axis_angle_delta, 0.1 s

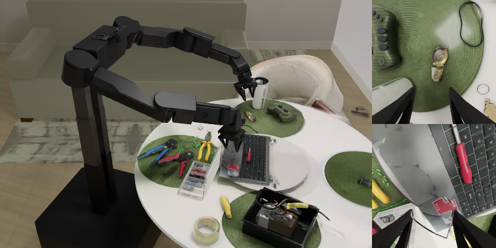R 603 -19 113, 9 -2 -100, 96 -27 9, 53. L 577 423 118, 34 -8 -94, -66 -73 -18, 46. Camera 909 -1469 1244, -28 78 -56, 94 34 0

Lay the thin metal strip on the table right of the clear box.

right position: 1.2 -1.2 6.2; rotation: 0.25 -0.19 -0.95 7.9; gripper: 4.9
left rotation: 0.39 0.85 0.35 0.1; gripper: 4.8
